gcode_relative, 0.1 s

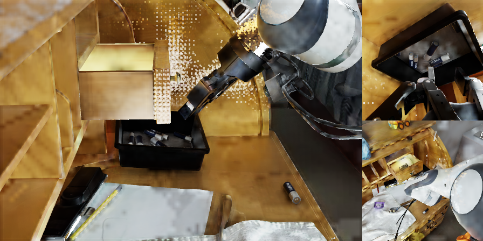R 638 -208 111, 66 -3 -75, 18 98 11, 28. Camera 440 544 396, 26 -89 -37, -96 -28 0

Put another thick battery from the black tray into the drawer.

G91 G1 X-0.1 Y0.5 Z0.6 A0.0 B0.0 C0.0 S28.0
